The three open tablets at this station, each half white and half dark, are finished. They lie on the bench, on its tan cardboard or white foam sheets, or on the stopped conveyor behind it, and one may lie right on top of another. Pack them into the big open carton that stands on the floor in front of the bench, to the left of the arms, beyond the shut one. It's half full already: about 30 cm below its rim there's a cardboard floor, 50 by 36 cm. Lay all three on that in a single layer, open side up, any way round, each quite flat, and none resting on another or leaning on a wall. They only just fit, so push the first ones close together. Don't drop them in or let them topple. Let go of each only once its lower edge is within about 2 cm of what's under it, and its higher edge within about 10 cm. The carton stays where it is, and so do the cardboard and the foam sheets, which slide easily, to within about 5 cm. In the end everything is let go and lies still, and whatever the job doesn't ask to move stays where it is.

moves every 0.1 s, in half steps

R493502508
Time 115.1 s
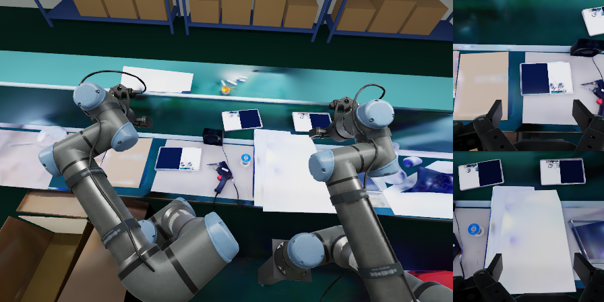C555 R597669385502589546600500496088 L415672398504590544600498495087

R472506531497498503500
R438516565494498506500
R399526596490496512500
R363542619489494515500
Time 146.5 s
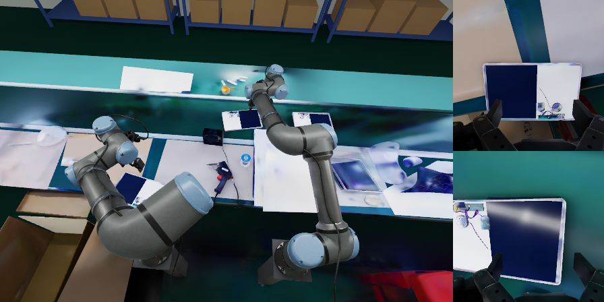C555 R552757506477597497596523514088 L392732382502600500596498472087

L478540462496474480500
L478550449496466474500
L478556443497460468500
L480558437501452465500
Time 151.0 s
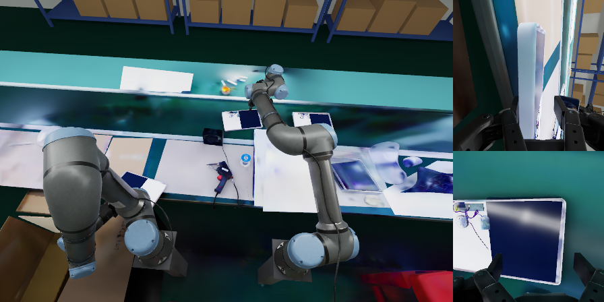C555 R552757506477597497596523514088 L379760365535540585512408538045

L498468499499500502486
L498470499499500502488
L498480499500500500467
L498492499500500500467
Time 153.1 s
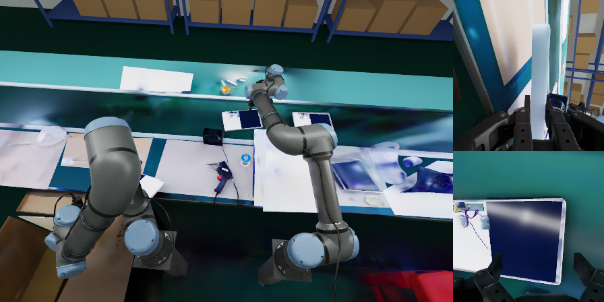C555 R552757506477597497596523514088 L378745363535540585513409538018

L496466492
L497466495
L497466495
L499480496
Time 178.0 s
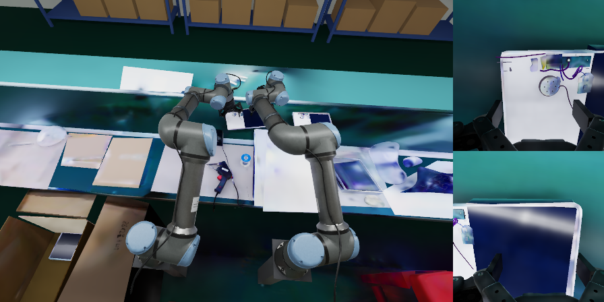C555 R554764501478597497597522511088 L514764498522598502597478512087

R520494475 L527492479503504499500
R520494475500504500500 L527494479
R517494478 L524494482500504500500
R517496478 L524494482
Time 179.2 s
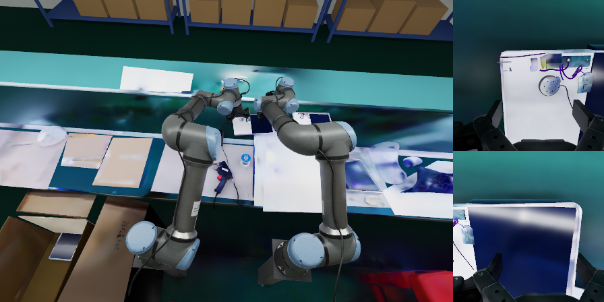C555 R566764489478597498597522506088 L525764487522598501597478507087

R518496476 L524492482503504499500
R517496478500502500500 L524494482
R519496479 L525494480500504500500
R520494475500504500500 L525494479
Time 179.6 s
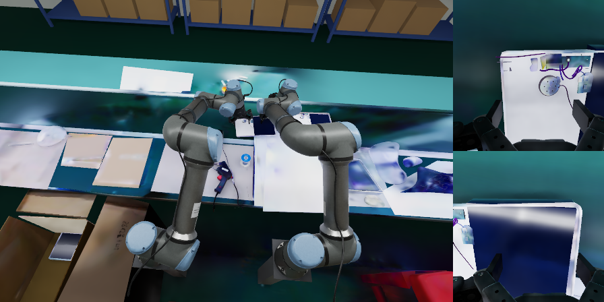C555 R569764485478597499597522505088 L529764484522598501597478506087

R520494475 L526494477500504500500
R518494476 L522492482
R519496479502502501500 L525492480
R520496477502504501500 L525492480501504498500
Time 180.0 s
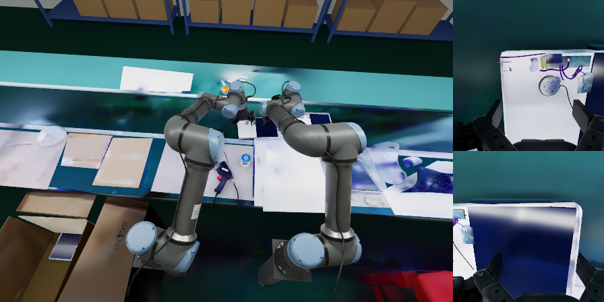C555 R573764481478597499597522503088 L532764481522598500598478504087

R520496475 L527494479
R520496475 L527494479
R517496478500502500500 L524494482503502499500
R517496478 L523494480503504499500
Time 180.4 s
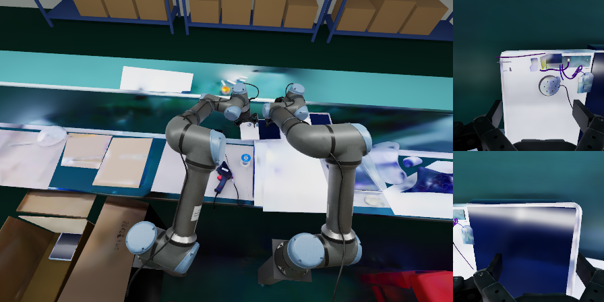C555 R577764477478598500597522502088 L536764477522598500598478503087

R518496476500504500500 L525492480
R521496473 L528494477500504500500
R522496475499504502500 L527492479
R517496478 L522494482501504498500
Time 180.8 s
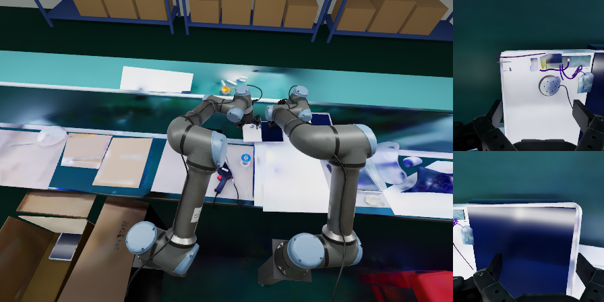C555 R581764472478598500598522499088 L540764473522598499598478501087

R517496478 L522494482
R518496476502502501500 L525494480501504498500
R522496475 L527492479
R520496475500504500500 L525492479502504501500
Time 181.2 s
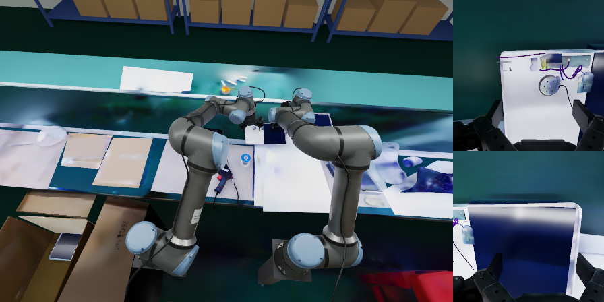C555 R584764468478597501597522498088 L544764470522598499598478499087

R517494478 L523492480
R518496476 L523494480503504499500
R520496477502502501500 L525494480
R521496473502504501500 L527494479501504498500
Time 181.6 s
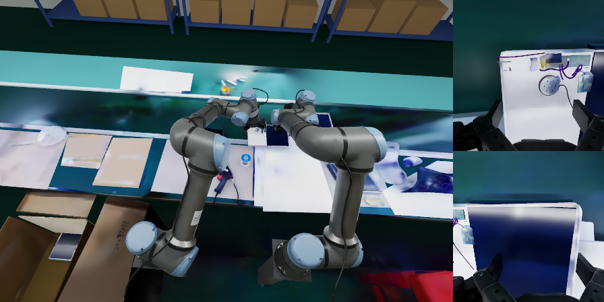C555 R588764464478597501597522497088 L547764466522598499598478497087

R520496475 L527494479
R518496476 L523494480
R519498479500502500500 L523494480500504500500
R520496477 L525492480
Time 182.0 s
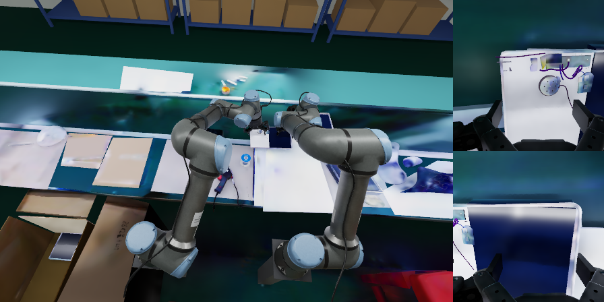C555 R592764460478598501597522495088 L551764463522598498597478495087

R520496475500504500500 L527492479
R520496475 L525496479501502498500
R517498478 L522496482
R517496478499502502500 L523494480501504498500
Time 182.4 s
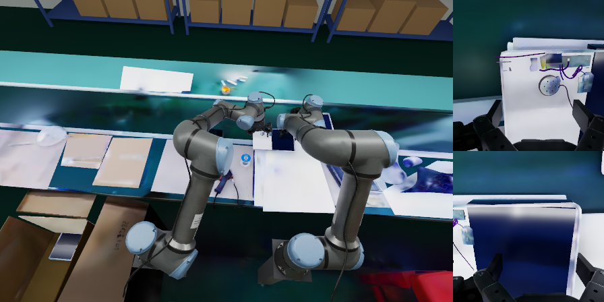C555 R595764456478598502597522493088 L555764459522598498597478494087

R520496477499504502500 L525492480
R521496473 L526492477501504498500
R521498473502504501500 L526494477
R517496478 L522494482501504498500
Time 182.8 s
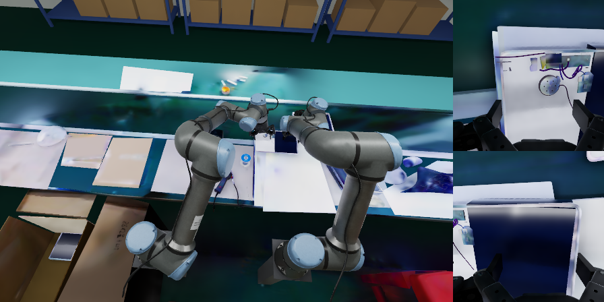C555 R599764452478597502597522491088 L559764456522598497597478492087

R517496478 L524494482
R520496477500502500500 L525494480502504501500
R521498473 L528494477
R520498475500504500500 L525494479501504498500
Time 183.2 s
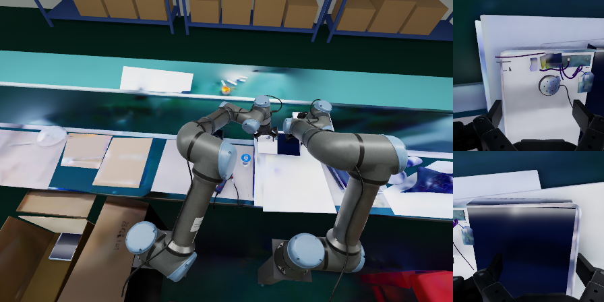C555 R603763448478597503597522490088 L562764452521598497597479490087

R517498478 L522494482
R518498476 L525494480501504498500
R520496477500502500500 L525494479
R521496473 L527492479502504501500
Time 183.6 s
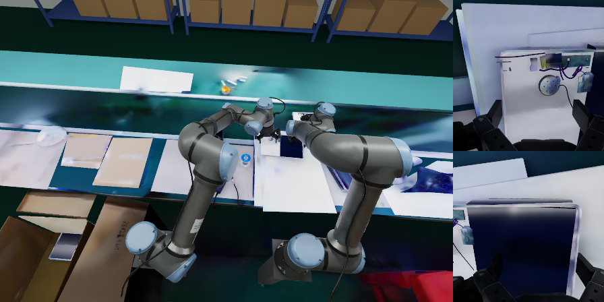C555 R606764444478598503597522488088 L566764449522598497597478489087

R520496475500504500500 L525494479
R518498476 L524494482501504498500
R517498478 L523496480
R520498477501502503500 L525496480501504498500
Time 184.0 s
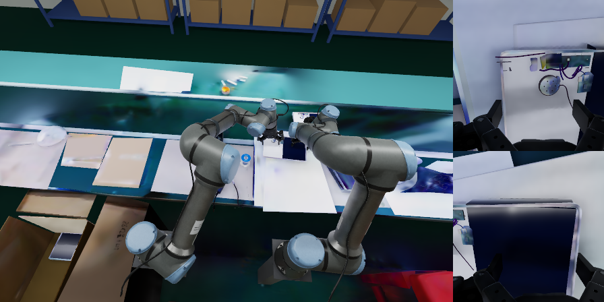C555 R610763439478598503597522486088 L570764445522598496597478487087

R522498475501504503500 L528496477
R521496473 L528494477501504498500
R517496478 L522496482
R509506486 L516506490
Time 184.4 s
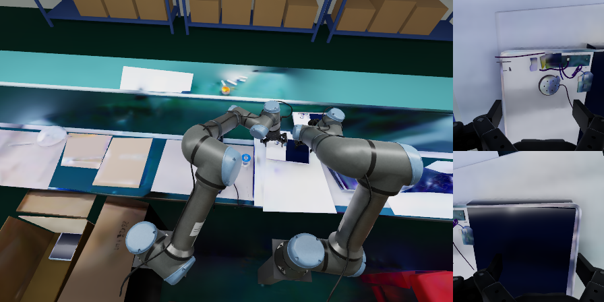C555 R614763435478597504596523485088 L574764442522597496596478485087

R502518494 L508516496
R499516497 L504516499
R499510497 L503508497
R503502497 L499500497
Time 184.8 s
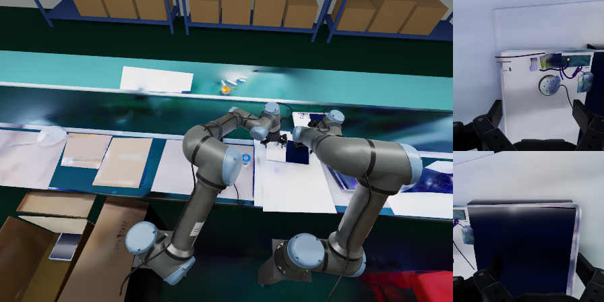C555 R614765435478597504596523485088 L574766442522597496596478485087

R508500496 L494498500
R511500497 L489496501
R514500496 L486494504
R511488497 L491482503
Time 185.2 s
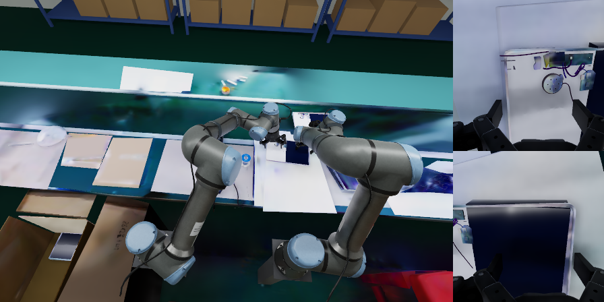C555 R616765434477597504596523485088 L573766441522597496596477485087

R508476496 L492470504
R504466499 L495462503
R504464499 L496460505
R504464499 L497462503
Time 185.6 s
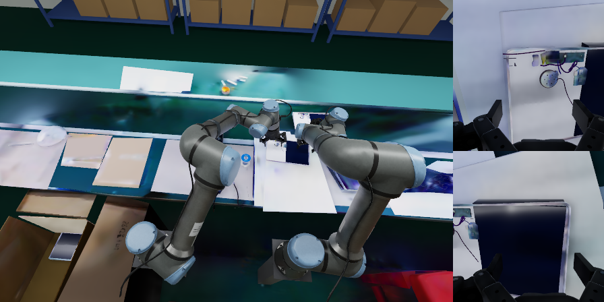C555 R616760434477597504596523485088 L572761441522597496596477485087

R504468499 L497466503
R504468499 L497466503
R504468499 L496464505
R504464499 L496460505
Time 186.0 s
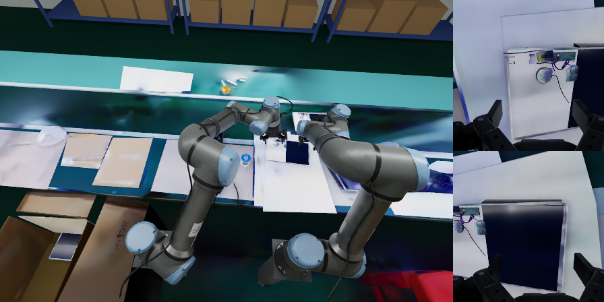C555 R617756434477597504596523485088 L572756441522597496596477485087

R504464499 L495460503
R504462499 L497460503
R504468499 L497466503
R503480499 L497478503
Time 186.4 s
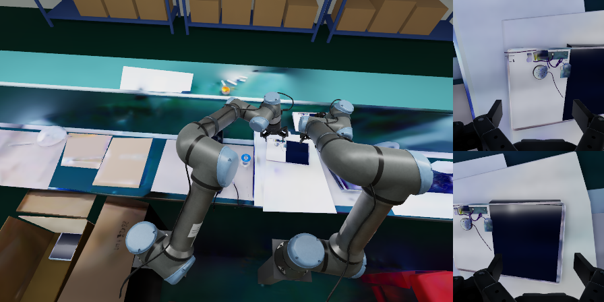C555 R617749434477597504596523485088 L572750441522597496596477485087

R503492499 L497488503
R503496499 L497494503
R503498499 L497496501
R503498499 L499496502
L499496502
L499496502
L499496502
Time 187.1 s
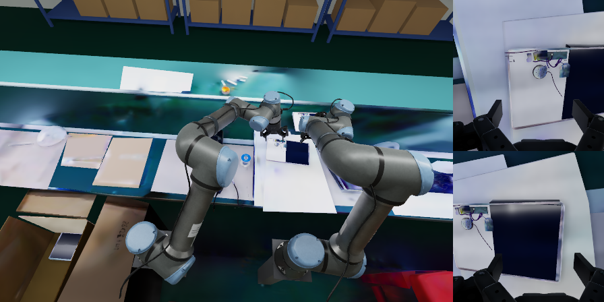C555 R617749434477597504596523485088 L572749442522597496596477485087

hold
hold
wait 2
L497496497502502501500
L489488488506508502500
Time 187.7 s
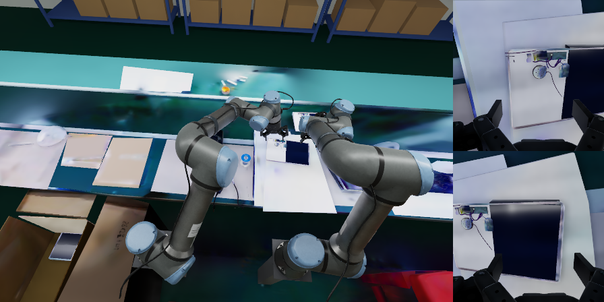C555 R617749434477597504596523485088 L571748442522597497596477484087

L477476472512516502500
L466464456518526503500
L454454440524532505500
L441448427529538507500
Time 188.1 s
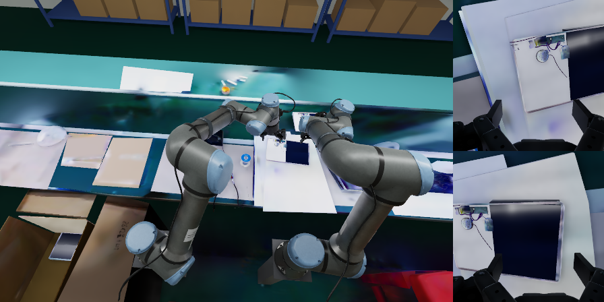C555 R617749434477597504596523485088 L564741434520598505593483467087

L429446413531542508500
L417446403534544511500
L407452396534546513500
L400458389536546513500
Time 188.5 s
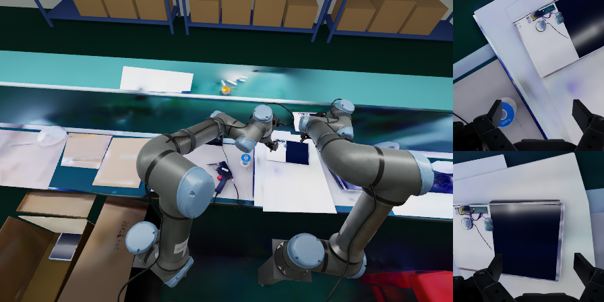C555 R617749434477597504596523485088 L551733419518597519582496443087

L395468388535546515500
L393476387535542517500
L393486392532540518500
L401494400528534517500
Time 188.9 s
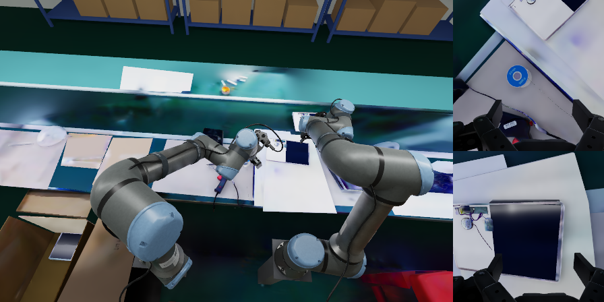C555 R617749434477597504596523485088 L529727396515592536561520423087

L410502411524530516500
L424506426521524513500
L442506444515518511500
L464504466508512507500
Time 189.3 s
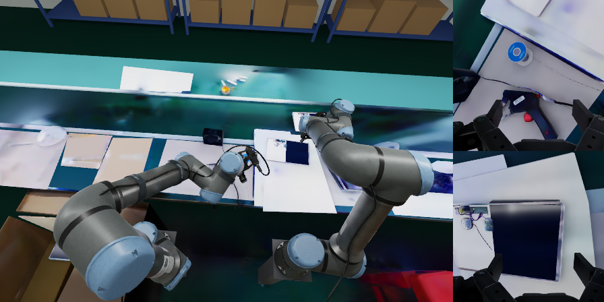C555 R617749434477597504596523485088 L516728384514588545547534419087

L486504485503506503500
L497504495
hold
hold
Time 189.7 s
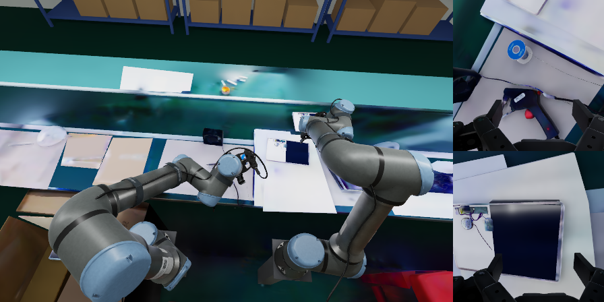C555 R617749434477597504596523485088 L515728383514588546545536418087

L499504497
hold
hold
R478506523497500491500
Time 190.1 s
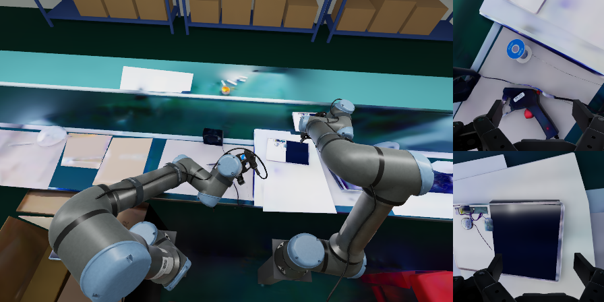C555 R617749434478597504596523485088 L515728383514588546545536418087

R426522576492500472500
R372532624492498458500
R372530615495498461500
R427516559500498479500
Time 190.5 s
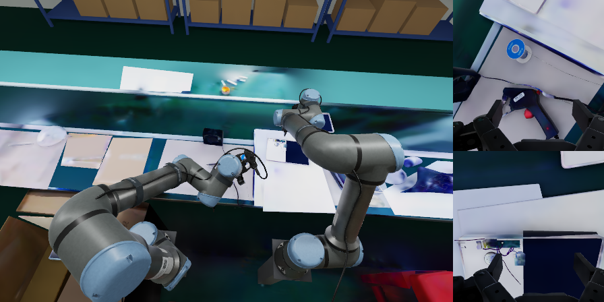C555 R599753452499600500599501485088 L515728383514588546545536418087

R478508516
R498504499
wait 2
R501510509
R505518518
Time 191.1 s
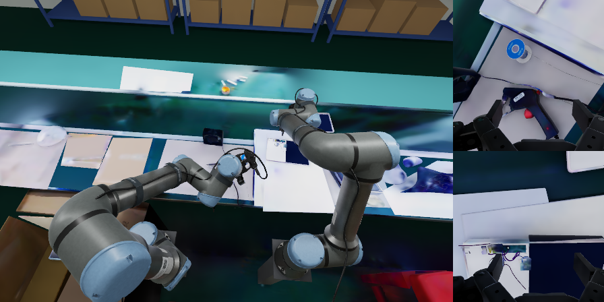C555 R597754454500600501599500485088 L515728383514588546545536418087

R507524525499498502500
R507524525
R506520521500496500500
R506520521
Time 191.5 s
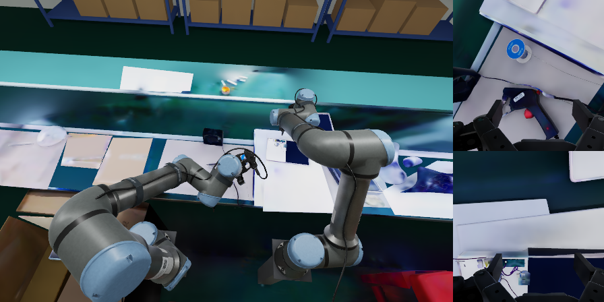C555 R599758458500600500599500487088 L515728383514588546545536418087

R507522523
R507524525500498500500
R507524525
R506520521500496500500
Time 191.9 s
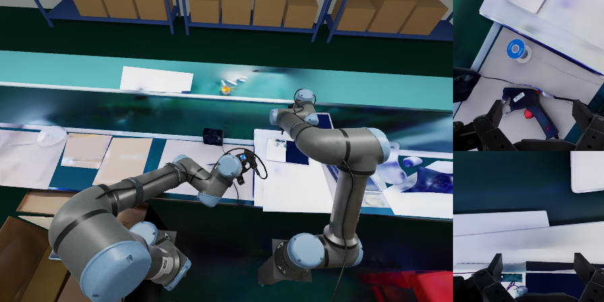C555 R600761461500600501599500488088 L515728383514588546545536418087

R504526514
R503530505
R500524500
R501524498
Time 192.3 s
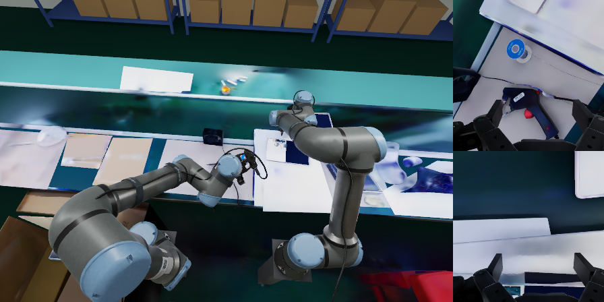C555 R600765463500600501599500489088 L515728383514588546545536418087

R501528498
R498526487
R496514474
R494502467
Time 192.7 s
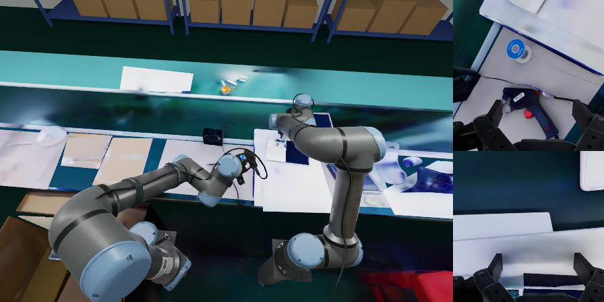C555 R600769460500600500599500489088 L515728383514588546545536418087

R494498477
R497500476500502500500
R498500472500504500500
R498500466498506499500
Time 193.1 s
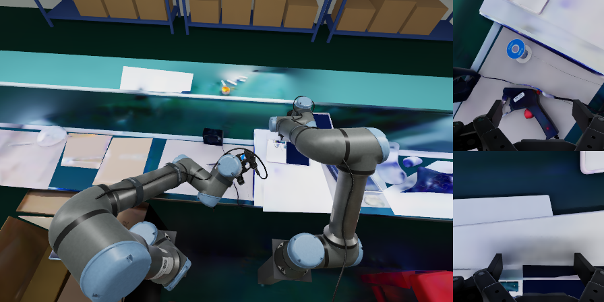C555 R599769455500600500599500488088 L515728383514588546545536418087

R498498466500508500500
R498500466500508500500
R498500466500506500500
R497500468500506500500
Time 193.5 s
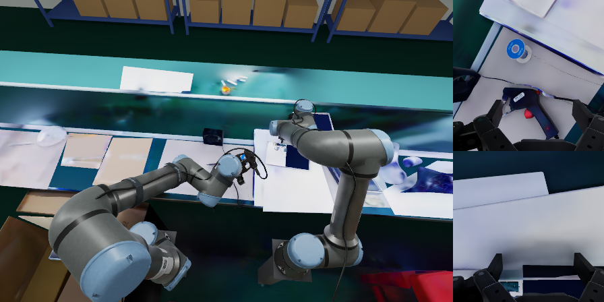C555 R599769450500600500599500484088 L515728383514588546545536418087

R497498470
R497498470500506500500
R495500469500506500500
R496500467500508500500
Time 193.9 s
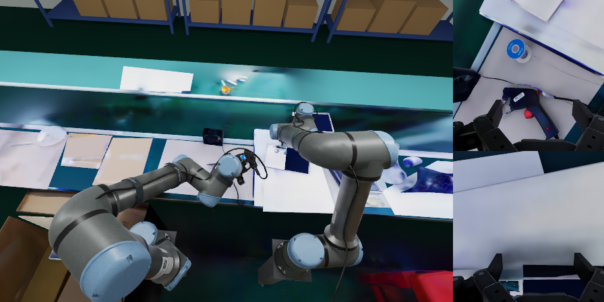C555 R599769445500600500598500480088 L515728383514588546545536418087

R496500465500506500500
R496500467500506500500
R496500467500506500500
R496500467500506500500
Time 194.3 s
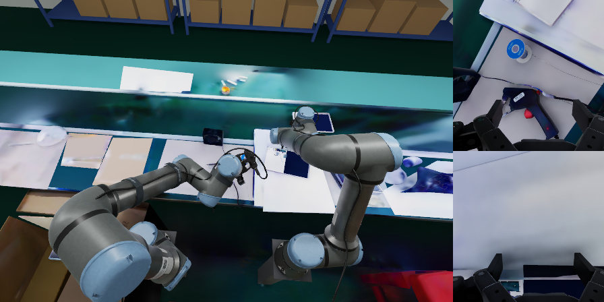C555 R598769438500600500597500476088 L515728383514588546545536418087

R495500469500506500500
R495500469500506500500
R493500469500506500500
R494500467498506499500
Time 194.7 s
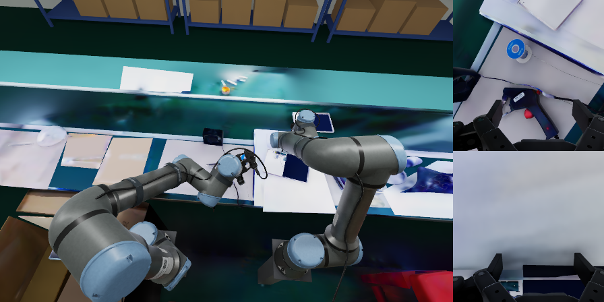C555 R597769432500600500596500472088 L515728383514588546545536418087

R492500466500506500500
R494500467500506500500
R494500467500506500500
R493500469500506500500
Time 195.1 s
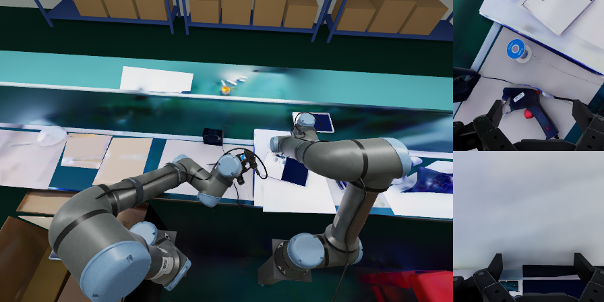C555 R596769426500600500595500468088 L515728383514588546545536418087

R492500470500506500500
R492500470500506500500
R491500470500506500500
R489500467500506500500
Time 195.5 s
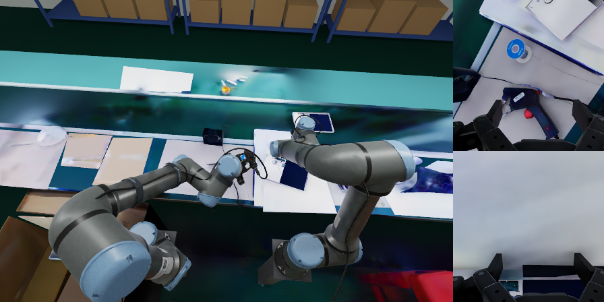C555 R595769421500600500594500465088 L515728383514588546545536418087

R489500467500506500500
R491500468500506500500
R491500468500508500500
R492500466500508500500
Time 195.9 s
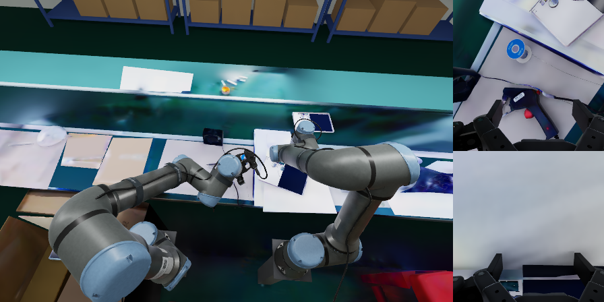C555 R593769415500600500592500460088 L515728383514588546545536418087

R491500470500506500500
R491500470500504500500
R488500471500506500500
R489500469500506500500
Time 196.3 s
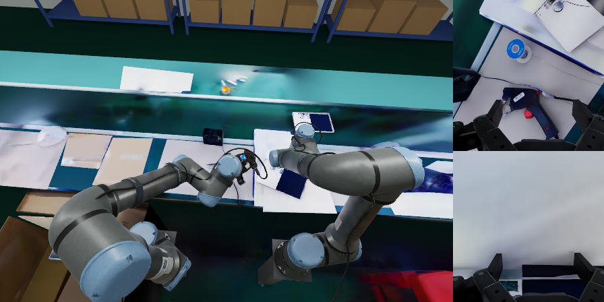C555 R592769410500600501590500457088 L515728383514588546545536418087

R487500469500506500500
R487500467498506499500
R487500467498508499500
R489500467500506500500
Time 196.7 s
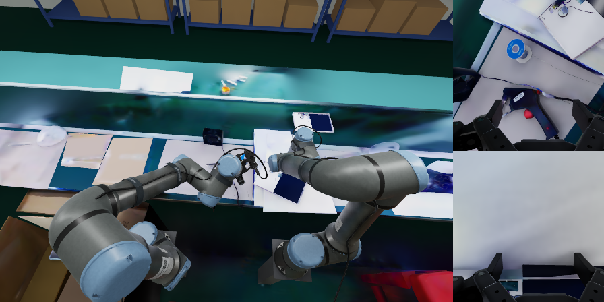C555 R589769404500600500588500453088 L515728383514588546545536418087

R490500472500506500500
R488500471
R486500471500506500500
R485500468500506500500
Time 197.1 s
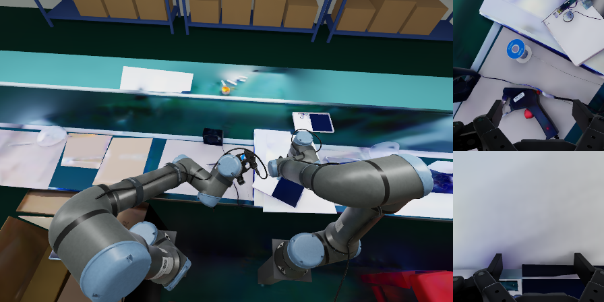C555 R587769399500600500587500450088 L515728383514588546545536418087

R486500471500508500500
R486500471500506500500
R487502469500506500500
R485500468500506500500
